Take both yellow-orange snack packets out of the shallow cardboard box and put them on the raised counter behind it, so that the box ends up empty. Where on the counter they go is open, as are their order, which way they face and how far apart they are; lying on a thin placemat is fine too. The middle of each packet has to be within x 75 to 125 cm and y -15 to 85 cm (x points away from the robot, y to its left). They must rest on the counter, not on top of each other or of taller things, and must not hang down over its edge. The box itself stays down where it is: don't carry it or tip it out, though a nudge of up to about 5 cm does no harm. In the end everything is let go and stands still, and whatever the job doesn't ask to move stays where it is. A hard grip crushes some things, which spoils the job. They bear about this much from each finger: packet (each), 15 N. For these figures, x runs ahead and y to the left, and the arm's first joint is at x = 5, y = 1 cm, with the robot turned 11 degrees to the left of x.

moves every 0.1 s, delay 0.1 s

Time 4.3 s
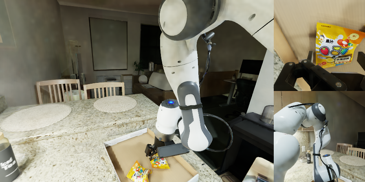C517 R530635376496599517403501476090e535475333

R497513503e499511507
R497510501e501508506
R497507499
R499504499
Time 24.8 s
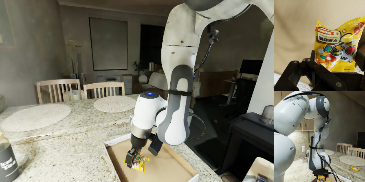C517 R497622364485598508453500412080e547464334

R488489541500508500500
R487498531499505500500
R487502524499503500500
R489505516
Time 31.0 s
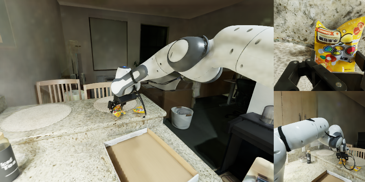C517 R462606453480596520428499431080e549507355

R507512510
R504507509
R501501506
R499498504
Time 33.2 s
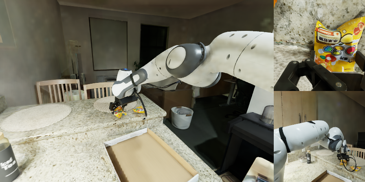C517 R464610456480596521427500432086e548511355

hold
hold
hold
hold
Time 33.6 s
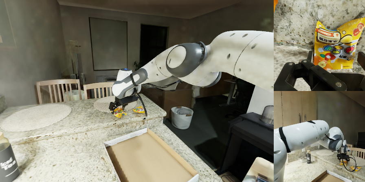C517 R464609456481596521427500432090e548511355

hold
hold
hold
R499494500
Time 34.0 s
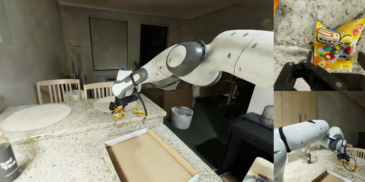C517 R464609456481596521427500432090e548510355

R499487500
R500472498
R502460496
R506450485
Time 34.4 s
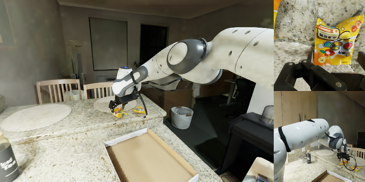C517 R464605456480596522428501431090e549506355

R511445473
R516455459
R521466449
R522480448
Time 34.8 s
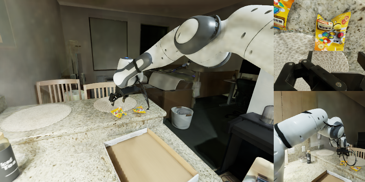C517 R466591452480595522428501431090e553491354

R521489450
R516494460
R510495470
R503495481
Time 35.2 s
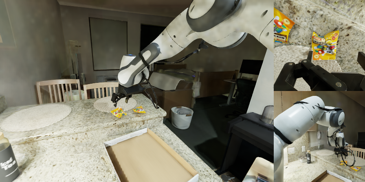C517 R473588440481596521427500431090e559477350

R498494489
R494494495
R492494498
R491495500
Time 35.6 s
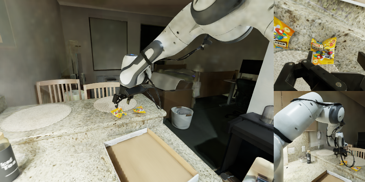C517 R475588437481596520427500432090e560473348

R491495501
R492496501
R494497501
R497498502
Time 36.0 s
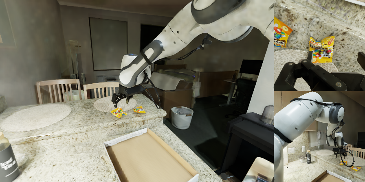C517 R473587436480596521427500432090e560473348

R498499503
R499500503
R499500503
R499500502
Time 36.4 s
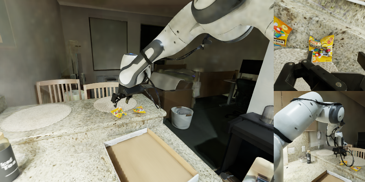C517 R473587436480596521427500432090e560473348

R498500502
R499501501
R499501501
R499502501
R499502501
R499502500
R499502500
R499502500
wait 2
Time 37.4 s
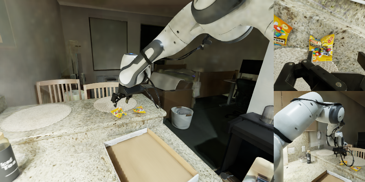C517 R473587437480596521427500432090e560473348

hold
hold
hold
hold
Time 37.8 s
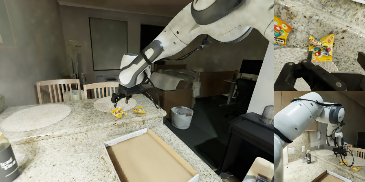C517 R473587437480596521427500432090e560473349

hold
hold
hold
hold
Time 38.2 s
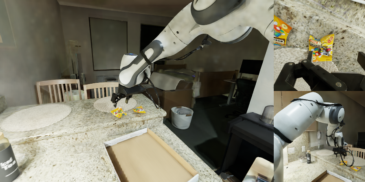C517 R473587437480596521427500432090e560473349

hold
hold
hold
hold
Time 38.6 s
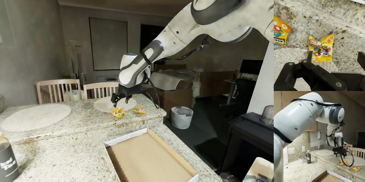C517 R473587437480596521427500432090e560473349

hold
hold
hold
hold
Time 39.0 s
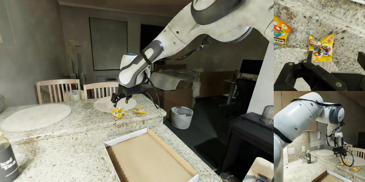C517 R473587437480596521427500432090e560473349

done
